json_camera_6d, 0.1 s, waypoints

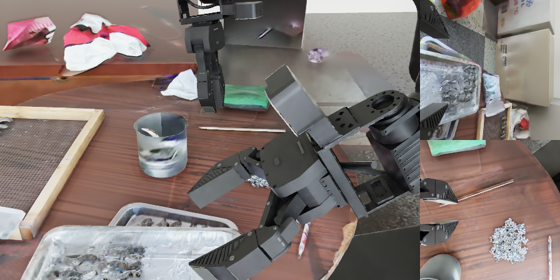R 8 -76 967, 12 93 33, -41 36 -84, 32. L -30 109 482, -82 51 24, -6 -50 86, 108. Camera 487, 0 -87 -50
{"right": {"position": [0.008, -0.076, 0.967], "rotation": [0.905, 0.032, -0.425, -0.407, 0.356, -0.841], "gripper": 0.032}, "left": {"position": [-0.030, 0.109, 0.482], "rotation": [-0.566, -0.697, -0.441, -0.056, -0.501, 0.864], "gripper": 0.108}}

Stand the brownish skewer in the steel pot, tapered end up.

{"right": {"position": [0.017, -0.065, 0.988], "rotation": [0.974, 0.046, -0.224, -0.221, 0.441, -0.870], "gripper": 0.034}, "left": {"position": [-0.030, 0.109, 0.482], "rotation": [-0.566, -0.697, -0.441, -0.056, -0.501, 0.864], "gripper": 0.108}}
